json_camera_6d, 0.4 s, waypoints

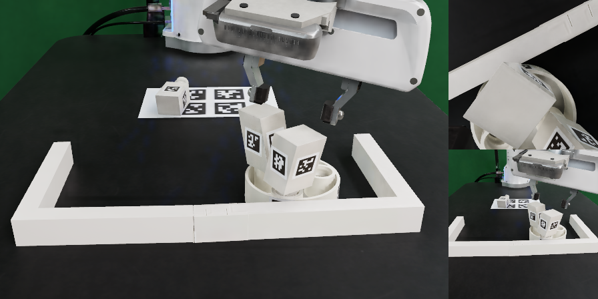R 65 -45 495, -16 91 38, -93 -27 26, 53. Camera 305, -1 -90 -44
{"arm": {"position": [0.065, -0.045, 0.495], "rotation": [-0.343, 0.312, -0.886, -0.926, -0.270, 0.264], "gripper": 0.053}}

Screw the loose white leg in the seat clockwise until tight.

{"arm": {"position": [0.065, -0.041, 0.502], "rotation": [0.107, 0.422, -0.900, -0.992, -0.019, -0.127], "gripper": 0.055}}
